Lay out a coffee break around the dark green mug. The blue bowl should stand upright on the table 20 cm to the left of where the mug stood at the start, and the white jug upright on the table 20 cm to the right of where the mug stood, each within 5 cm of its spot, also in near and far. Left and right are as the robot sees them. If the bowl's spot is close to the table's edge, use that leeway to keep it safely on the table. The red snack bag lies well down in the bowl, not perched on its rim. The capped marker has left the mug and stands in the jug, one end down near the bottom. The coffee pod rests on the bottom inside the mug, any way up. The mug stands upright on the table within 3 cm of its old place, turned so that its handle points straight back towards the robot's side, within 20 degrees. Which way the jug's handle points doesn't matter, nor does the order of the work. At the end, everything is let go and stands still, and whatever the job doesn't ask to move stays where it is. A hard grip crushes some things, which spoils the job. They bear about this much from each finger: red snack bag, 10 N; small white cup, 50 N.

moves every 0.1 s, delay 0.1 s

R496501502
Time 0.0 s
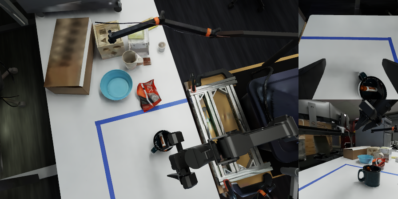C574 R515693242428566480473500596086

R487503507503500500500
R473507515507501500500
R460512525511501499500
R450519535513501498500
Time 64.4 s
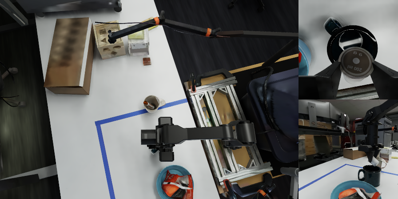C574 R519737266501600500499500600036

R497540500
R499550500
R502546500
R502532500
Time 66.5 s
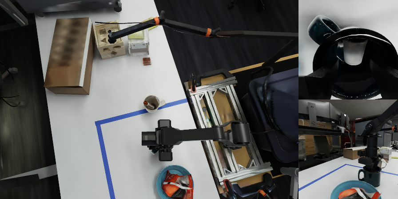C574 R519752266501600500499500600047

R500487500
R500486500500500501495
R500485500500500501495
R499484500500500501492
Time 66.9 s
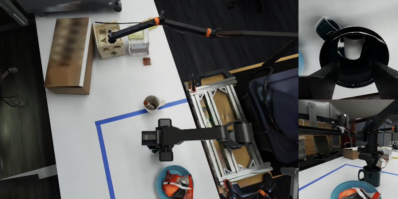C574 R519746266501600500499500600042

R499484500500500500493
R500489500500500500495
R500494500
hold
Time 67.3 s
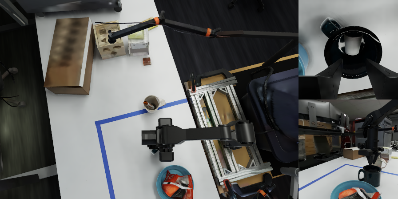C574 R519741266501600500499500600034

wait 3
R504501513497511500500
R513504535492532501500
R517505541491537501500
R511502522495521501500
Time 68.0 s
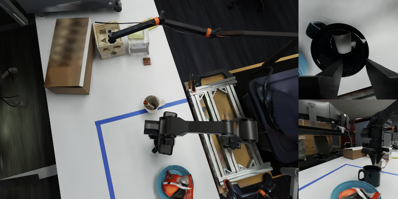C574 R522742275499600495525505597034

R503501503498505500500
hold
hold
hold
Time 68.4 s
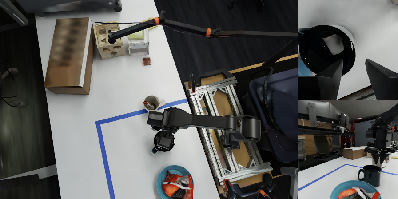C574 R524742278498600492536508593034

hold
R500505500
R500510499
R500512499
R500511499
R501509499
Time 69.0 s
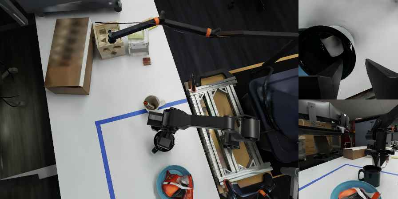C574 R524746278498600492536508593034

R501509499
R500508499
R500507499
R500506499
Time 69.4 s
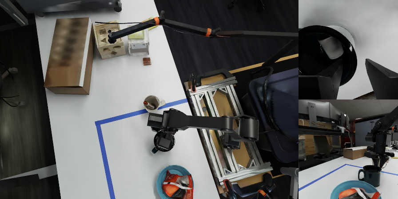C574 R524749277498600492536508593034

R500506500
R500506500
R500505499
R500505500500500500489
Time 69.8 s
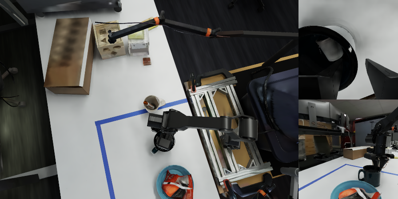C574 R524751277498600492536508593034

R500504500500500500489
R500504500
R500502500500500500479
R501502500500500500476
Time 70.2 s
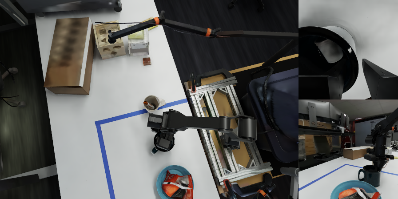C574 R523752277498600492536508593017

R501501500500500500492
R501501500500500500493
R501501500500500500493
hold
R501496500
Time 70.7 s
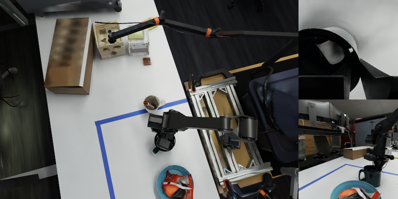C574 R523752277497600492536508593008

R500490500
R500492500
R498495500
R498498500
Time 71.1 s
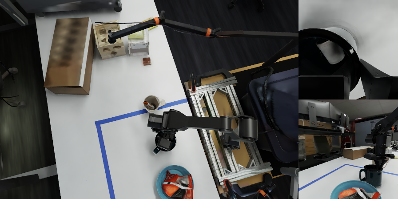C574 R524751277499600492536507593008

R498498500
R499498500
R499498500
hold
hold
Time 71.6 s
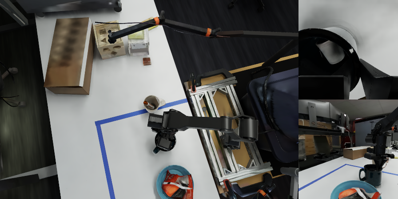C574 R524750277498600493536508593008

hold
R496499501500492500493
R493499502501484500493
R491500502501479500493
R492501501501480499493
R492500500501480499493
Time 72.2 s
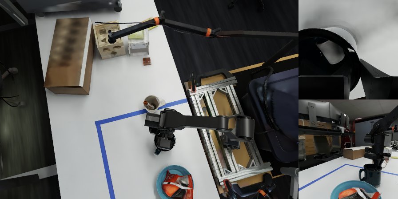C574 R521750277499600492516508598008

R491500500501480499493
R491500499501480500493
R492501499500480500493
R493501498500480499493
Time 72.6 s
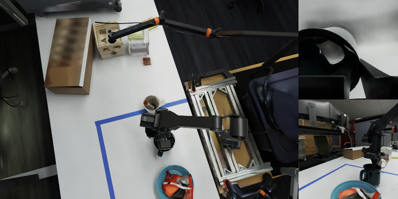C574 R517750277501600492488508599008

R492500498501480499493
R492500497501480500493
R492501497501480500493
R492501496501480499493
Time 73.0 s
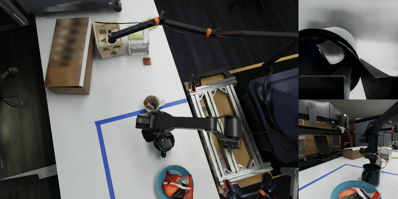C574 R514750276503600493461508592008

R493500496501480499493
R493500495500480499493
R494500495501480499493
R493501494501480500493
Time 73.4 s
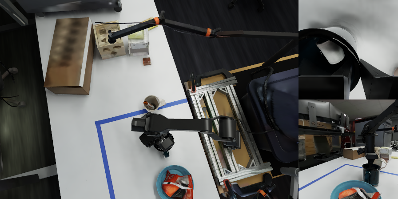C574 R510750274505600494437508577008

R494501494501480500493
R495501494501480500493
R494500493501480500493
R495501492501480499493
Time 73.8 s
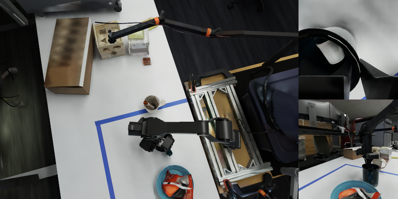C574 R508750272506600496418507557008

R496500492501480499493
R497500493501480499493
R497501493501480500493
R498501492501480499493
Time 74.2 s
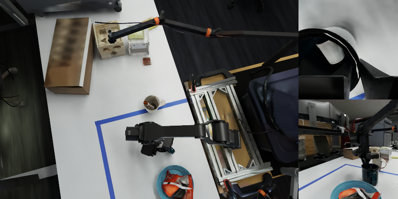C574 R506750269508600498406508532008

R498500492501480499493
R498501492500480500493
R499501492501480500493
R500501492501480499493
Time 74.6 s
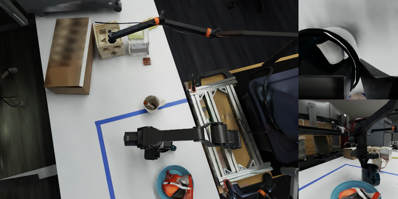C574 R505750265508600500400508504008

R500500492501480499493
R501501492501480500493
R501501492501481500493
R502501492501480500493
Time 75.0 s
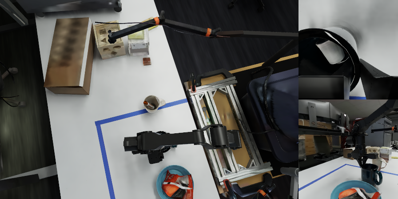C574 R505750262508600502403508477008

R502500493501480500493
R503500494502480499493
R503500494501480500493
R504502493501480500493
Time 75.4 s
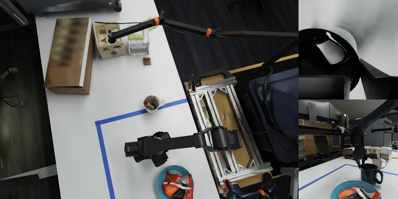C574 R506750259507600504413508451008

R504504493501480500493
R503506497501488500493
R501506500501496500493
R500504501500500500525
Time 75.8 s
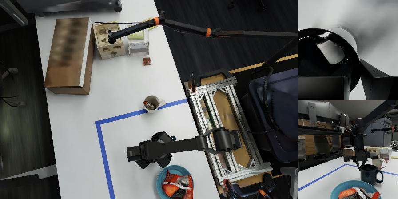C574 R507751256506600505426508433008

R500501501500501500525
R501501500500500499521
hold
R501502500
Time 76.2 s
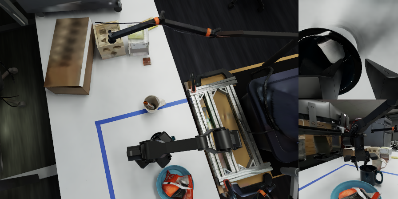C574 R507751257505600505425508434032

R502502501
R502502501
hold
R500494500
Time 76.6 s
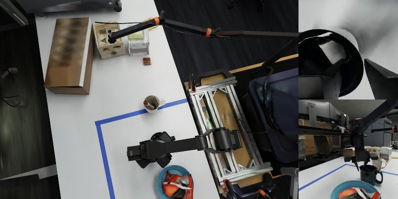C574 R508752257506600505425508434031

R500488500
R500485500
R500485501
R500485500500500500539
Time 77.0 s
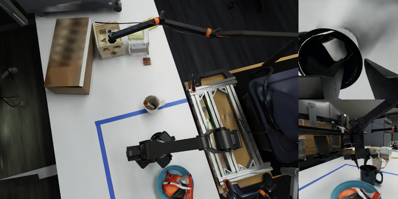C574 R508748257507600506425509434031

R500484500500500500539
R501484500500500500525
R501490501
R500496500
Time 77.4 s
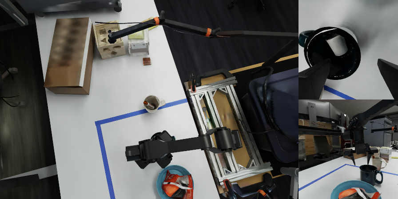C574 R508742257507600506425509434071

hold
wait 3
R504493503500504501500
R515476509499512503500
R528458516497521505500
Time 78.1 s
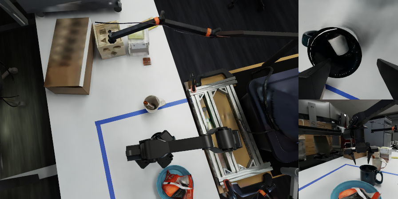C574 R509739258506600505423508437070

R538452519496527505500
R539458516496525504500
R528472510498517503500
R513488504499508501500
